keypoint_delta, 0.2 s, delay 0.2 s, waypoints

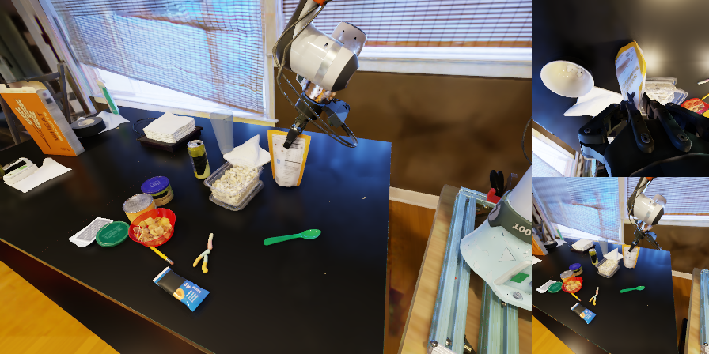R 54 370 672, -43 90 10, -39 -9 -92, 20. Camera 528, -3 60 80, 100 5 0

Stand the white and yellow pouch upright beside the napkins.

R500480501495500480510503517
